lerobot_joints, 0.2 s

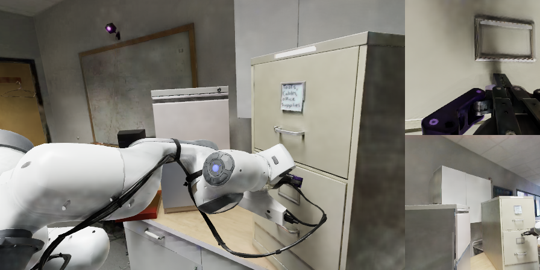R joints 36 -45 -76 -136 0 183 -46, 483 -444 394, 90 -21 -37, 24 97 3, 0. Camera -173 -577 675, 81 55 -21, 55 -83 -6
{"j1.pos": 35.8, "j2.pos": -44.7, "j3.pos": -75.8, "j4.pos": -136.3, "j5.pos": 0.4, "j6.pos": 183.0, "j7.pos": -46.1, "grip.pos": 0}

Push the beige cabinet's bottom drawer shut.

{"j1.pos": 39.8, "j2.pos": -41.5, "j3.pos": -78.9, "j4.pos": -131.7, "j5.pos": 1.2, "j6.pos": 182.8, "j7.pos": -45.7, "grip.pos": 0}
